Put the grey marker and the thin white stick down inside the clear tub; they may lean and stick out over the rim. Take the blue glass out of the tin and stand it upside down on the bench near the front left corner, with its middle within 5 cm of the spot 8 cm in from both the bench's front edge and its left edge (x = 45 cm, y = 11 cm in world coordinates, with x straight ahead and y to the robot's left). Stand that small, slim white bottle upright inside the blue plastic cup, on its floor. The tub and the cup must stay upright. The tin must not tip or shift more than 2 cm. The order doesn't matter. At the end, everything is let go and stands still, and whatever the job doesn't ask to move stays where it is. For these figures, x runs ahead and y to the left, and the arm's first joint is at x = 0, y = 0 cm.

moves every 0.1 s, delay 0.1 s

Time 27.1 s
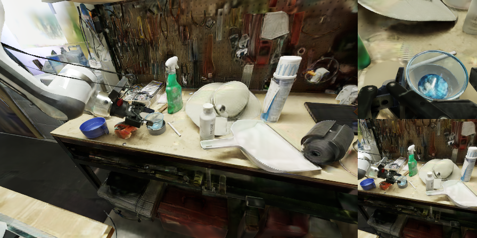C534 R469579369588546510510501401088e373455307

R510503502
R507503502
R505503502
R504503503
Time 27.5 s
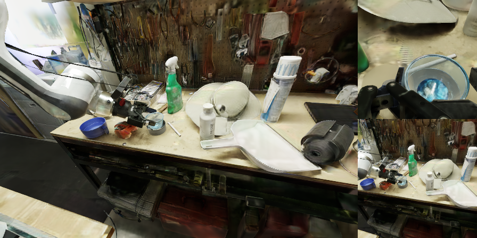C534 R471579369588546509510500401088e374456307

R503503503
R503503503
R503502502
R502502501499500501460
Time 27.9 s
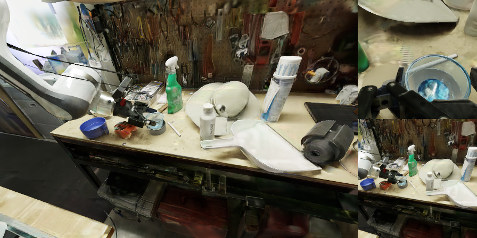C534 R472580369588547510511500401088e374456308

R501501501499500500460
R499500501499500500460
R498500500499500500460
R498500500499500500460
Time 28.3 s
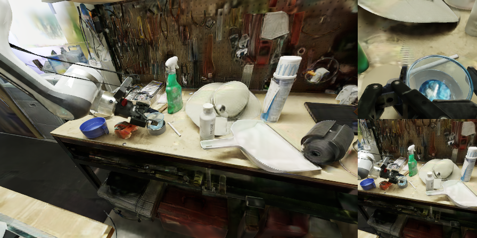C534 R473580370588547510511500401080e375456308

R498500500500500500460
hold
hold
hold
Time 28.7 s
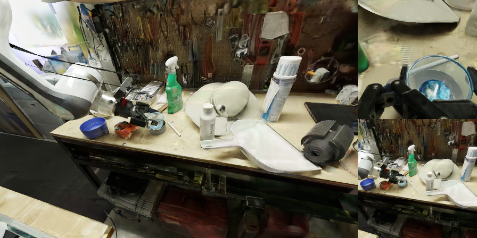C534 R473580370588547510511500401080e375456308

hold
R499495499
R499490499
R499478499
R499466499
R495448498
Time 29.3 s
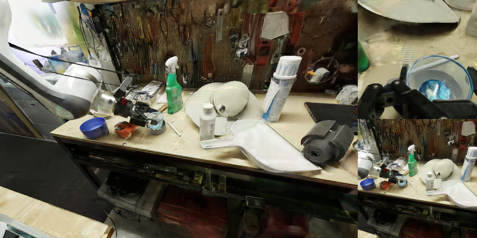C534 R472579370588547510511499401080e374456307

R489435496
R488446494
R488463491
R490481489
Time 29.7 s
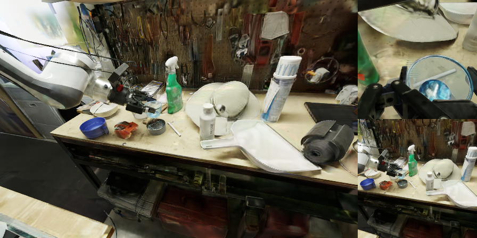C534 R472565372588547510512500401080e371452299

R493492489
R495496491
R498495494
R499494496
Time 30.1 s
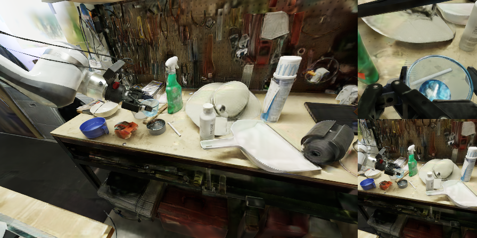C534 R470563370587548510512500401080e370450294

R501494498
R501496499
R502498499
hold
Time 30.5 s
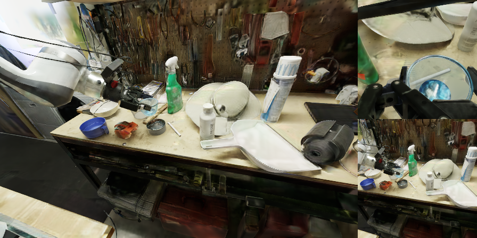C534 R469562370587548510512501401080e369450293

hold
hold
hold
hold
hold
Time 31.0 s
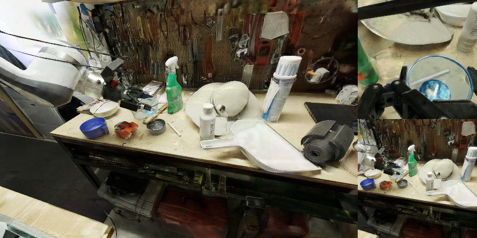C534 R470562369588547510511500401080e369450293

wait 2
R486498504502502498490
R471495506504504496490
R457492510507505495490
R461492509507504496490
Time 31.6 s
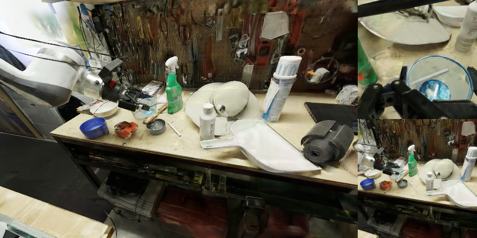C534 R467562370589545508509501400080e368450293

R459492507508504496490
R459493505509506495490
R454493505510507494490
R461495506509505495490
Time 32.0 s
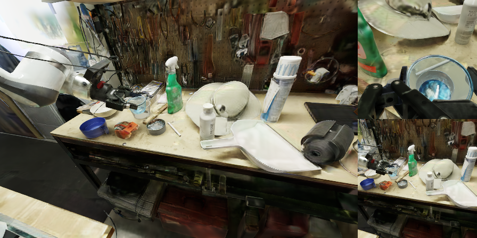C534 R455560372591540506504506400080e365449292

R460496507509504495490
R460496506509505495490
R455496507510506495490
R462497508509505496490
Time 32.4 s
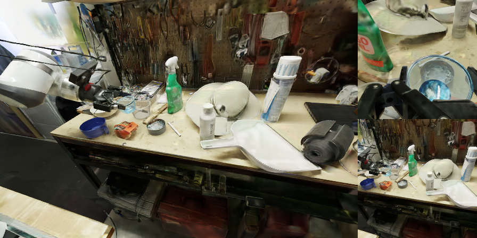C534 R443560374593535503499512401080e362449293

R461498509509505495490
R461500509510505494490
R456502511510506494490
R463503511508504495490
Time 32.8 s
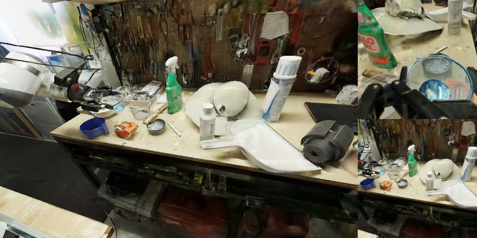C534 R430559375595530500494520402080e359449295

R462503514509505495490
R462502516509506494490
R457502518510507494490
R464504518509505495490
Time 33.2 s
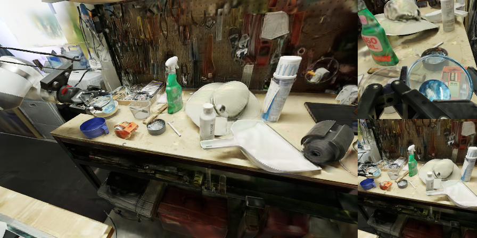C534 R420559376596526497490525404080e356450299

R462505519509505495490
R461505518510505494490
R456505518510506493490
R463505517509505495490
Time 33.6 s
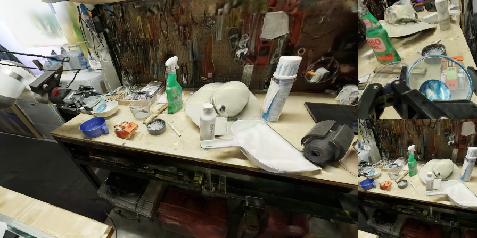C534 R409559378597522494487532406080e353452305

R461506518509505495490
R459506518510506494490
R454505518510507493490
R462506517509505495490
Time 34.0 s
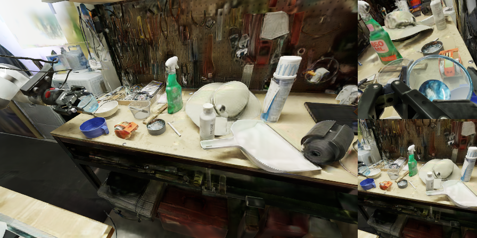C534 R396559380598517489484539409080e348456312

R460508518509505495490
R459508517510506494490
R453507518511507493490
R461507517509506494490
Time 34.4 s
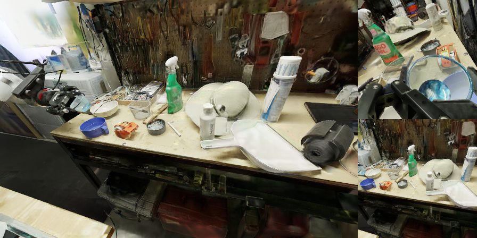C534 R384559382598513486481546413080e343460319

R458508517509506494490
R457509516509507494490
R452508517510507494490
R460508516509506495490
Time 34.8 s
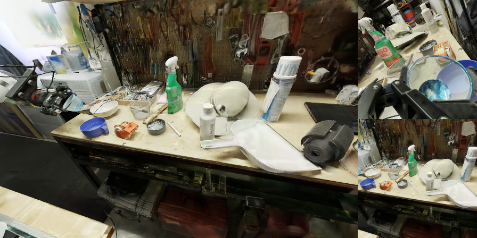C534 R374560384598509481479551416080e339465324

R458509516510506494490
R457509515510506494490
R452509516511507493490
R460509515509506494490
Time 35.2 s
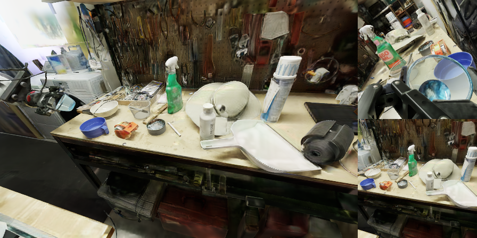C534 R363560387597506477478557421080e333472330

R473509512530505490490
R486509510551505485490
R495507507567505481490
R498504506575504479490
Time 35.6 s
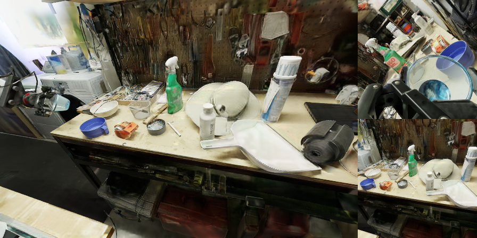C534 R355561388596504474483584449080e328477333

R497504506578503478490
R496505507580502478490
R496507507581502478490
R497508508581501479490
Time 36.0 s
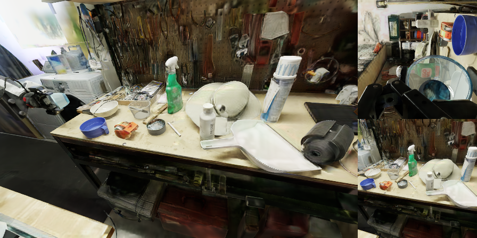C534 R355560388596502472502599512080e325478332

R498509509582501479490
R498509509580501479490
R498509509559500485490
R498509509560500485490
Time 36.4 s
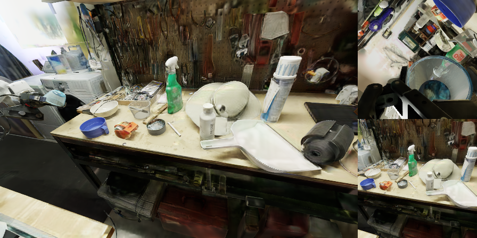C534 R355560387596502472521562576080e322478330

R498509510565500483490
R500524509551500487490
R501539508532499492490
R501541508516499497490
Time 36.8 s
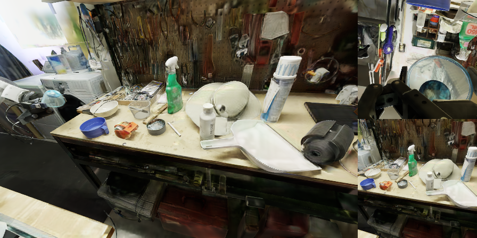C534 R355562387596503472528511595080e319479329

R503547509509498498490
R502548509506498499490
R502544510505499500490e483529510
R502541510504499500490e483528508
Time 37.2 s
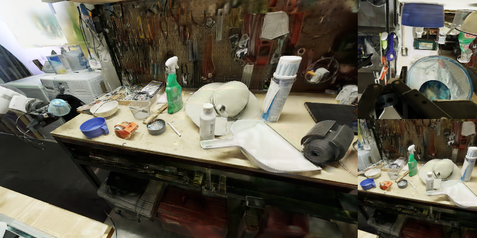C534 R356573387596502472528504596080e317484332

R501535510504499500490
R500531510504498500490
R499526510504498501490
R499523510504498501490
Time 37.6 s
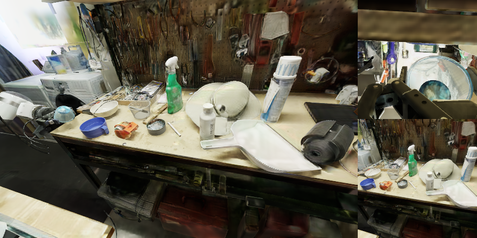C534 R357581386596502472528504596080e314489334

R499520510504499501490e487516500
R499519510504499501490e486515499
R499518510504498500490
R499518510503498500490
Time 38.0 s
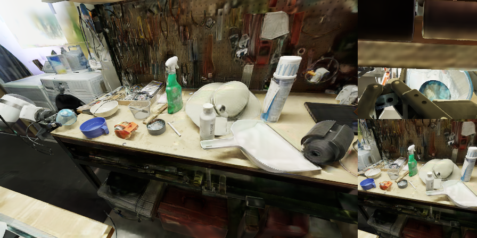C534 R358585386596503471529503596080e312492335

R499518510503498500490
R499516510503498501490
R499513510503498501514e489511498
R499510510503498501508e489509497
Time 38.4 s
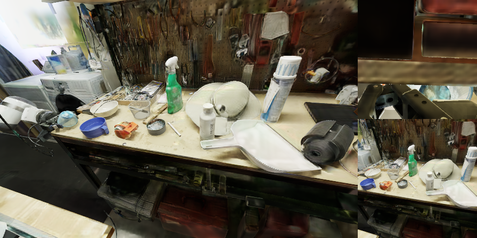C534 R358588386596502471529503596080e311494335

R499508510503498501508
R498508510502497501500
R498509510502497501500
R499508508
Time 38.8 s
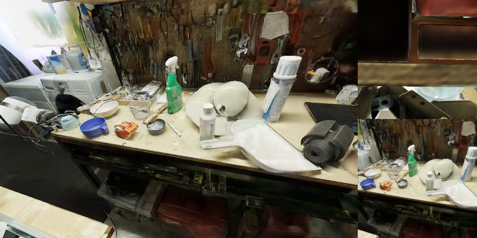C534 R357588387596503472528501596088e309495334

R500506506
R500504503
R500502501
hold
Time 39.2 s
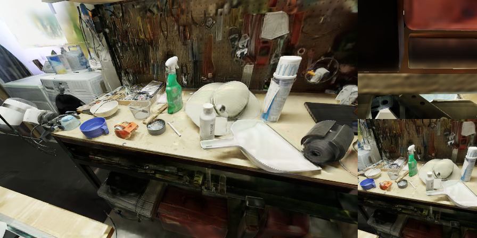C534 R357590389596503473527500596088e308496334

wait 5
R497492500
R494485501
R485468504
R476452505
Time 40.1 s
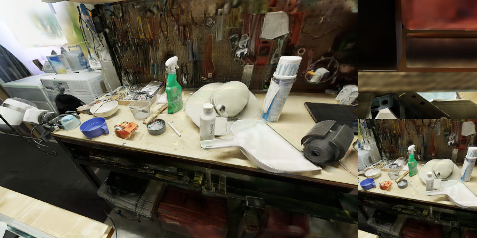C534 R357589390596503474526500597088e307496333

R469436505
R465427505
R489440499503503504500e508462480
R516457493506504507500e519456481
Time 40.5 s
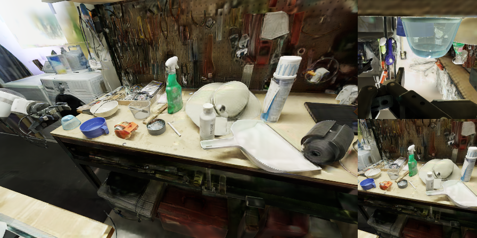C534 R347573393596506474526499597088e308489329

R539471486508506510500
R539485484505505508500
R542493481507505510500
R542498479508504512500
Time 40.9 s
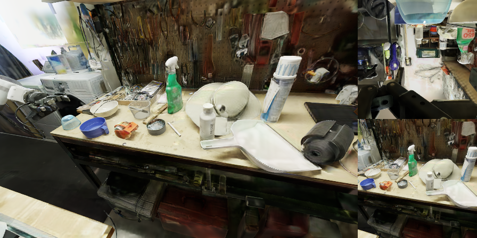C534 R354566393594513470531496595088e312481326

R546500478511505513500
R538499479509504511500
R540499478510505512500
R541500478511505512500
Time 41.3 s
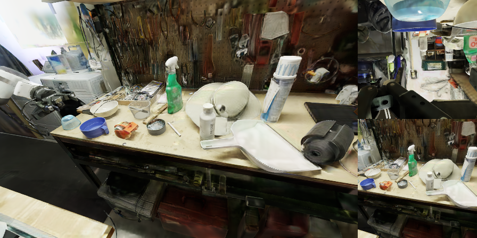C534 R366566390591524467536493593088e320473323

R545501478512505513500e541462474
R537500480510504511500
R538500480510504511500
R538501480511504512500
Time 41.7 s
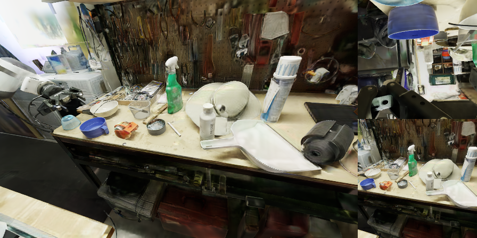C534 R378566387586537465541490590088e328465319

R543502480512504513500
R536501482510503510500
R538500482511503510500
R539501482511503510500
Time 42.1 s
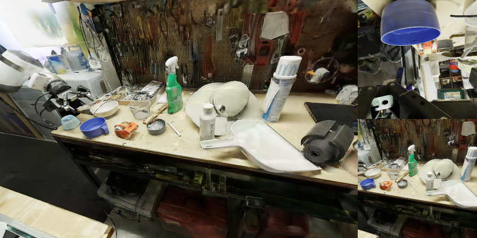C534 R389567384579549464547488587088e337459315

R543502482512504512500
R535500484510503509500
R536500484511503510500
R537501484511503511500
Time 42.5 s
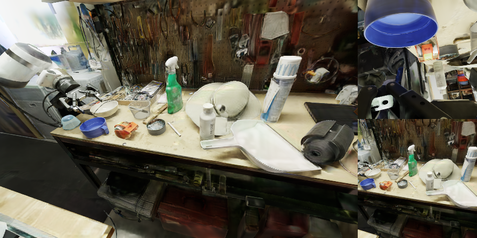C534 R401568381572560465553485584088e346455310

R541502484511503512500
R534501485509502510500
R535501485509503510500
R536501485510503511500
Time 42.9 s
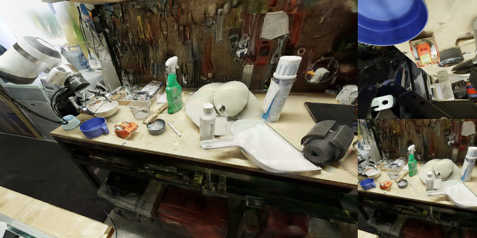C534 R412569378564570468558483579088e354452304

R541502485511503512500
R533502486509502510500
R533502485509502510460
R533503486509503511460
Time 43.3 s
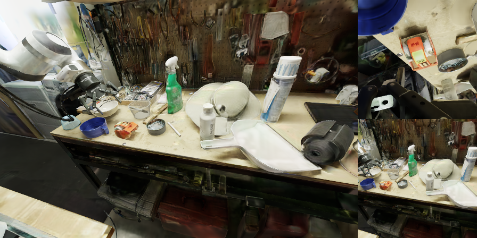C534 R424570375555578472563482575087e360450299

R537504485510504513460
R529504487508503511460
R531504487509504511466
R532505488509504512476
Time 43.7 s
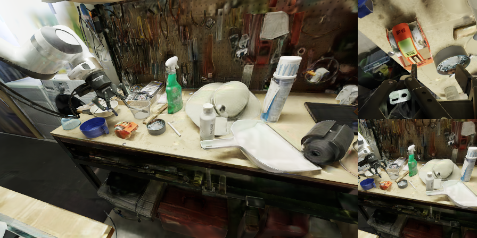C534 R436571372546586477568483572051e365450296

R537506487510505513486
R531504489508504510500
R535504489507504509500
R537505491507504509500
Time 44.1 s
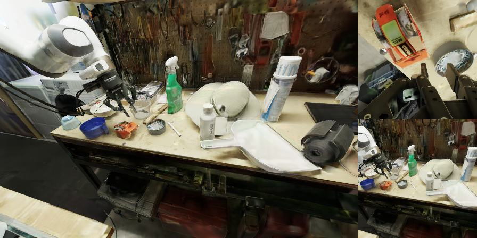C534 R445572369534593484573485567032e367450295

R544507492508505510500
R539506493506504507500
R542507492505504507500
R542508492505504508500
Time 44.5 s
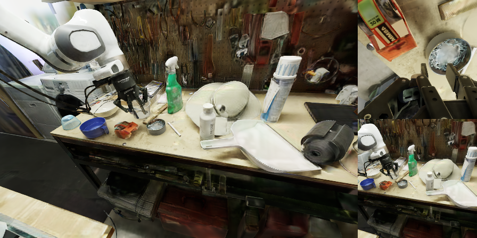C534 R456573366522597491578488562032e368451299

R546509492507504510500
R538509493504503507500
R538511492504503508500
R536512493505504510500
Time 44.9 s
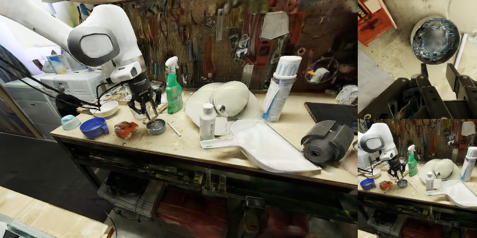C534 R468574363514599499581489558032e371455306

R537513494505504513500
R532511494504504511500
R528512495503503511500
R521513498503502510500
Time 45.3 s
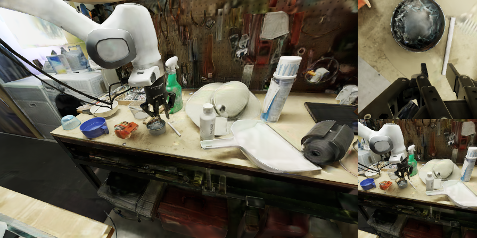C534 R479576360507600506584491553032e377459312

R517514500503502510500
R514513500503502510500
R511512500502502509500
R509510500502501508500
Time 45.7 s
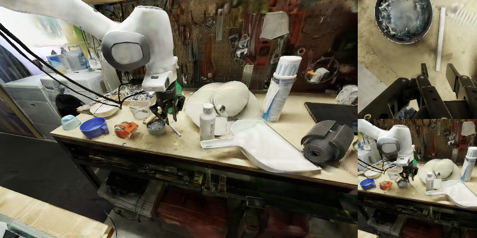C534 R486579359501599510586494551032e383463315

R506509500501501508500
R505508501502501507500
R504508500502501507500
R504508500502501507500
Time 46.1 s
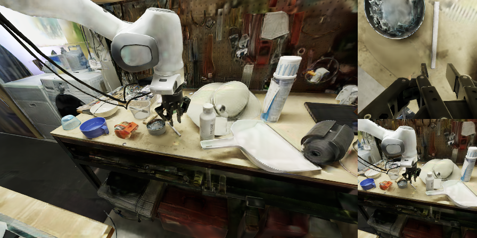C534 R490580359498599512586496550032e387466317

R501507500501501507500
R498506501501500506500
R496505502500500505500
R494505502500500505500
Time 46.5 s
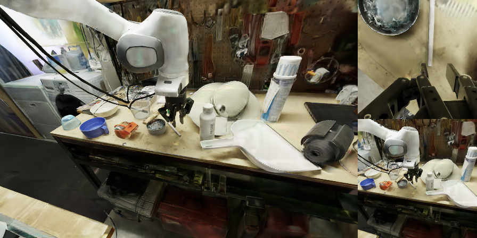C534 R492581358497599513587496550032e389468318

R493505501500500505500
R493504501500500505500
R495504500500501504500
R498502500
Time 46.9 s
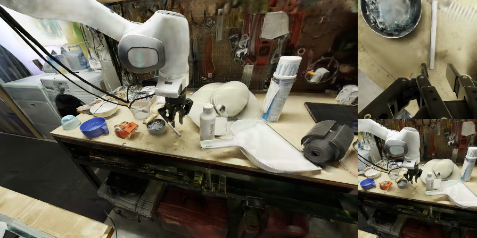C534 R491582359494599513587499550032e389468318

hold
hold
hold
hold
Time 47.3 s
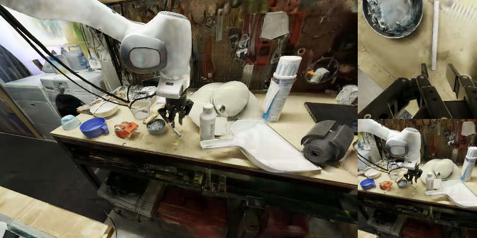C534 R490582359492599513587500550032e390469318

hold
hold
hold
hold
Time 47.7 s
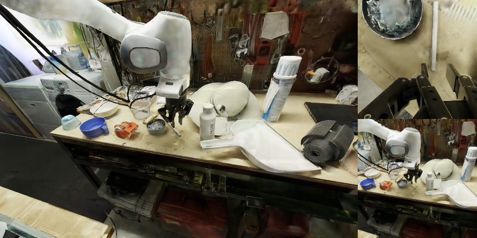C534 R490582359492599514587500549032e390469318

R500513502
R500526505
R500533504
R503534502
R506527500
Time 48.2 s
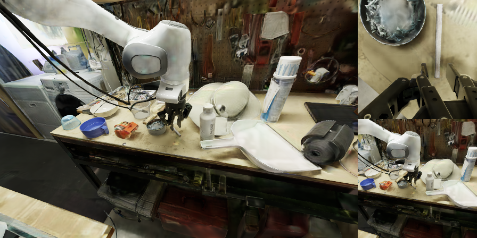C534 R488588360490599513587502548032e391471319

R508519500501499497500
R508511500501498497500
R508506501502498497500
R508504501502498497500
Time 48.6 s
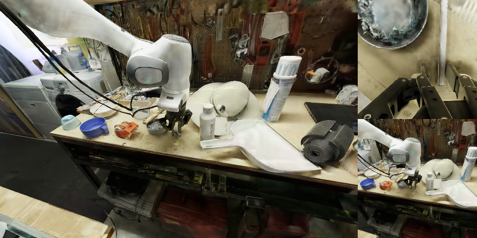C534 R488594360490599512588503548032e393474322

R507504501502498497500
R507504500501498497500
R506504500501498497500
R506504500501498497468
